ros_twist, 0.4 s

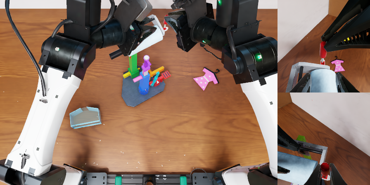R 395 -41 425, 64 61 -47, 70 -71 3, 9. L 377 13 419, 46 -80 -40, -87 -50 1, 27. Camera 29 36 909, 33 0 -94, 0 -100 0

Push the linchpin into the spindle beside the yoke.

right_twist: {linear: {x: 0.000, y: 0.000, z: -0.013}, angular: {x: 0.00, y: 0.00, z: 0.00}}
right_gripper: {position: 0.000}
left_twist: {linear: {x: 0.000, y: 0.000, z: 0.000}, angular: {x: 0.00, y: 0.00, z: 0.00}}
left_gripper: {position: 0.027}
